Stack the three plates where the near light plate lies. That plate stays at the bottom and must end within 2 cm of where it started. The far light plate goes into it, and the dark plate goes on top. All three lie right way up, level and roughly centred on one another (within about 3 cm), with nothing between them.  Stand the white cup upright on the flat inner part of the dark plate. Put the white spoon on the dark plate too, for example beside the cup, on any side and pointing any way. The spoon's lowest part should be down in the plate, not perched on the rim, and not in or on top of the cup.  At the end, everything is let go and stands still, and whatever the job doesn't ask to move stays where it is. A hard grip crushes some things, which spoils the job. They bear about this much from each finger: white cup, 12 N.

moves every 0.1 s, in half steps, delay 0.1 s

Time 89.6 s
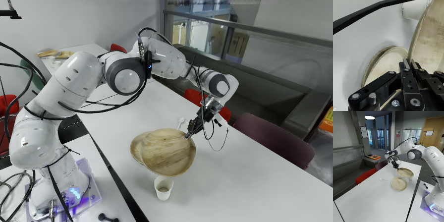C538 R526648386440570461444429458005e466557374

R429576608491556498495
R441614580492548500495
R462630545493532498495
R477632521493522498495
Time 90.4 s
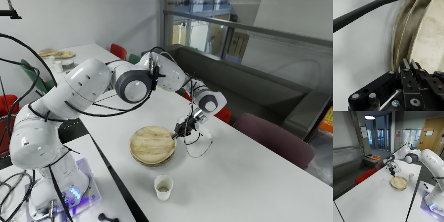C538 R513673405430568478436426477005e468566378

R505508505498506494495
R505506505498506492495
R505506505498506492495
R505506503498506494495
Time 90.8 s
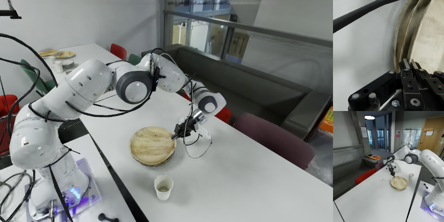C538 R513674405430568478436426478005e469567378

R502504499497506497495
hold
R499500496
R497500497
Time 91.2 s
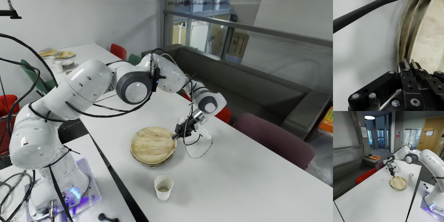C538 R514674406430569480434428480005e469567378

R495500497
R495498497
R495498497
R497496497
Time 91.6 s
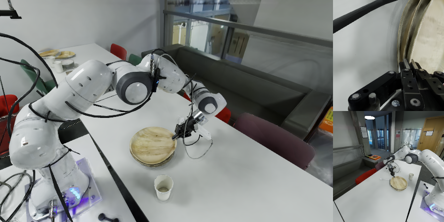C538 R514675406430569480434427481005e469567377

R499496498
R499496498
hold
hold
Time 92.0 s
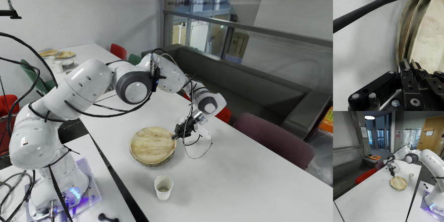C538 R514674405430569480434427481005e469566377

hold
hold
hold
R499500498499498498514
R499498498499498498512
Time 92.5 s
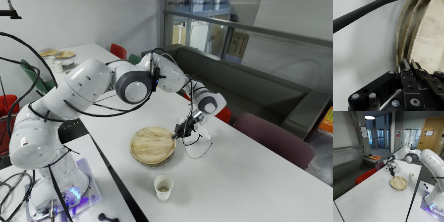C538 R513674405430569480434427481005e469566377

R497496497499498498511
R495494497
R511482501
R526470503
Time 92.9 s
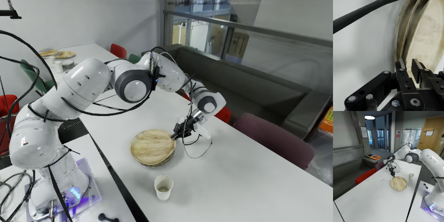C538 R513674405431569480434428481017e468565377

R539454508
R548440510
R545446529499506496540
R540462547497512488540
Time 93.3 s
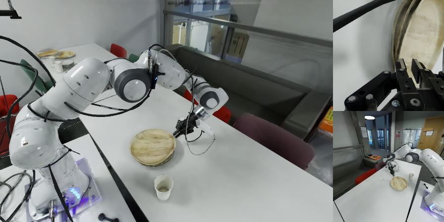C538 R517668407432571480432429480018e468564377

R531484579496526470540
R524498605498538455540
R518504628499548442540
R506502631499554436535
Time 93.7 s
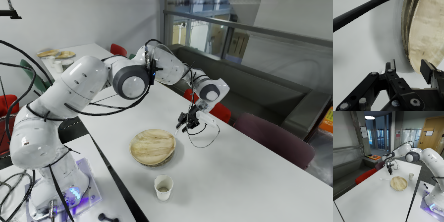C538 R524666418444582486419442489048e465561379

R500502624499558434527
R499506614498558432519
R498510592499554440510
R499516575500548446500
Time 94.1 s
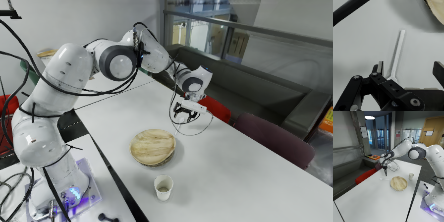C538 R527667440474597497404475513079e454549384

R502534539499538459500
R507550511498532468500
R510576489496520478500
R514594482496512486500
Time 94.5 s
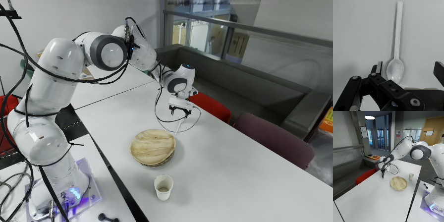C538 R525672450495600501405495531080e446545389

R516590483496506493500
R520582490497504495500
R520556497
R519534503
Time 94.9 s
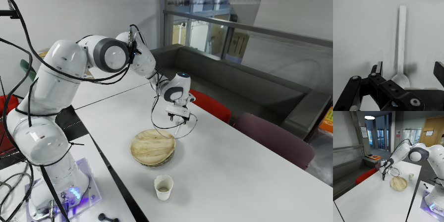C538 R525683447499600500406499534080e447548391

R518518506
R519510507
R519510507
R519510507
R519510507
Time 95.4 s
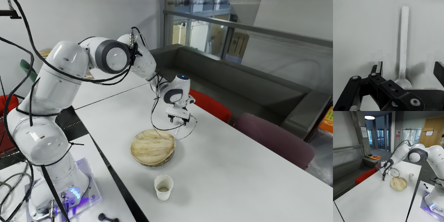C538 R525685447500600500406500534080e448550392

R516512504
R513510501
R508506498
hold
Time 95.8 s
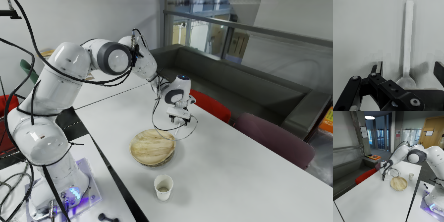C538 R527686448500600500406500535080e448552392

hold
R496496499
R494496500
R493496498
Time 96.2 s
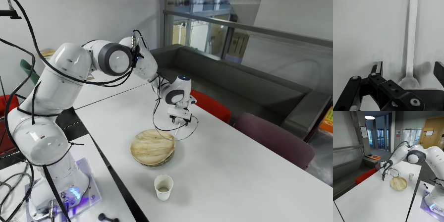C538 R528687448501600500406501535080e449552393

R493496498
R493496498
R496496499
R496496499
R496496501
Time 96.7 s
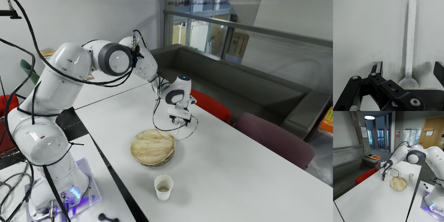C538 R527687448500600500406500535080e449552393

R498496501
R498496501
R498496501
R498496501
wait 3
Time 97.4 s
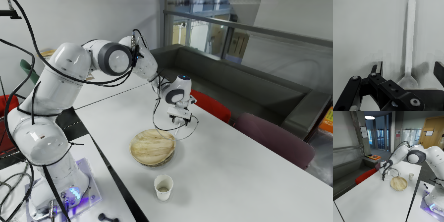C538 R527686448500600500406500535080e449552393

hold
hold
R498502499501500502460
R498504499500500500460
R498502499500500500460
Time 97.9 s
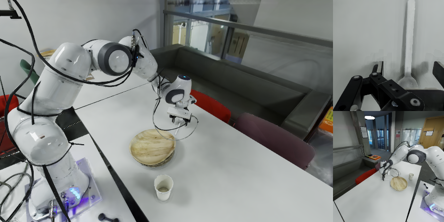C538 R527686448500600500406500535073e449552393

R499502498500500500460
R499502498500500500460
R499502498500500500460
R499502498500500500460
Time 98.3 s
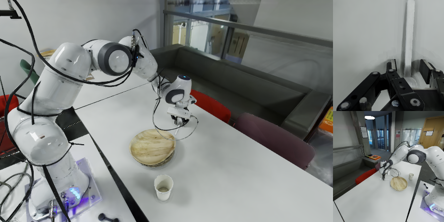C538 R527686448500600500406500535037e449552393

R499500498500500500467
R500482500500500500476
R500466500500500500485
R500428500500500500491
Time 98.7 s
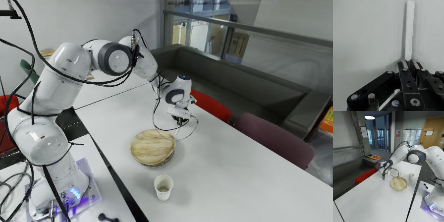C538 R527686448500600500406500535009e448551392

R499394498500500500491
R498390494498500501491
R495398491
R494434487
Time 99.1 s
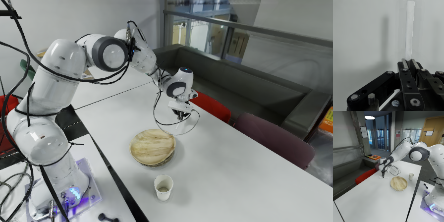C538 R528674449499600502406498535009e446546390

R494468487
R498492486493498498491
R500502485493498496491
R503502487493500496491
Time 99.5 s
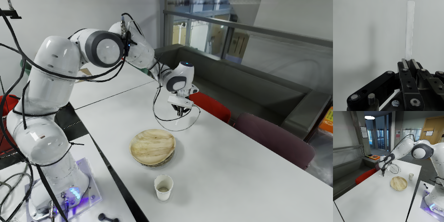C538 R527667449498600502406497535009e444542388

R505500488495500495491
R504498493
R503496497
R504496499
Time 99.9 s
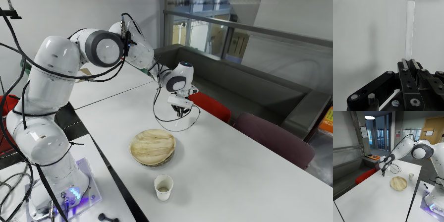C538 R527668448499600500406499535009e444542388

hold
hold
hold
hold
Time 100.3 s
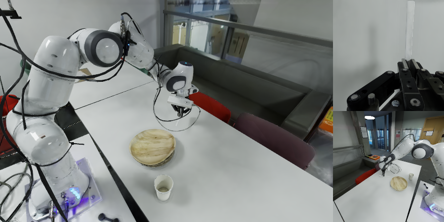C538 R527667448499600500406500535009e444542388

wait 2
R489498482
R476494463500496500491
R447488419500490500491
R425482383500480500491
R405482354502474499491
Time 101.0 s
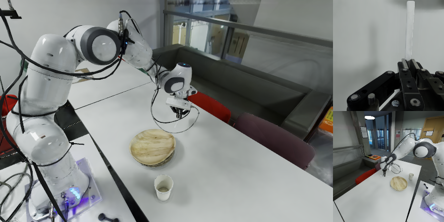C538 R524668442500600499406500534009e442538385

R392482336502470501491
R384482330502468501491
R384482328504466501491
R395496346504470501491
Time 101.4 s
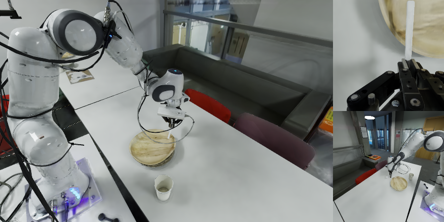C538 R511667420499600498403500522009e435527374

R408510365504474499491
R436534407504482499491
R462552442503488497491
R486554473502492499491
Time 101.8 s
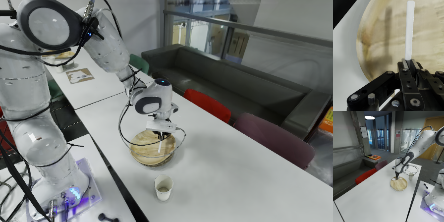C538 R497670400499600499401499512009e428520364

R500552492
R511538503
R517528508
R519518509
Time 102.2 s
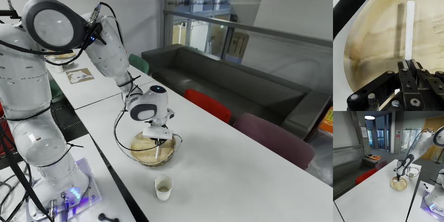C538 R494676397500600498401500510009e430521365

R520512511
R520510511
R520508511
R519508509
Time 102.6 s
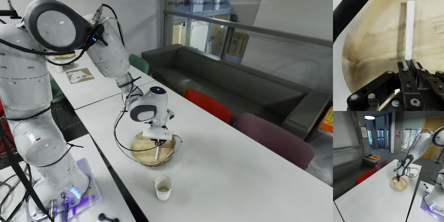C538 R494676397500600499400500510009e431522366

R517508508
R510506506
R503504503
hold
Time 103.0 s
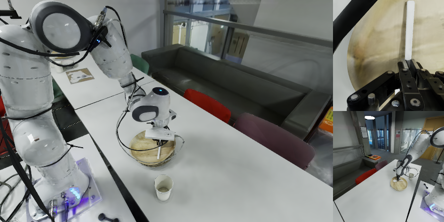C538 R496678398499600500400499509009e432523367

hold
R498496499
R498496499
R498496499
R498496499
R498496499
R498496499
R498496499
R498496499
R498496499
R498496499
R498496499
R498496499
R498498499
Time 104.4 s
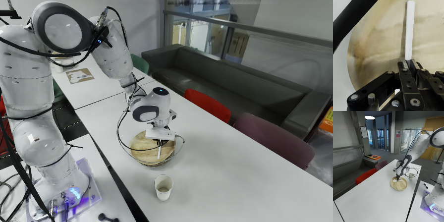C538 R496678398499600500400499509009e433523367

R497500497
R495500497
R495500497
R497500497
hold
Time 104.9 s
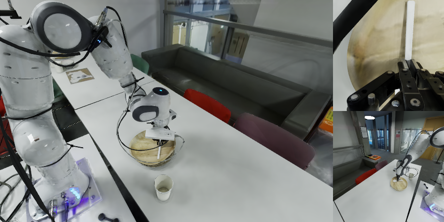C538 R496678398499600500400499509009e433523367

hold
hold
hold
R500500500500500500516
R500500500500500500516
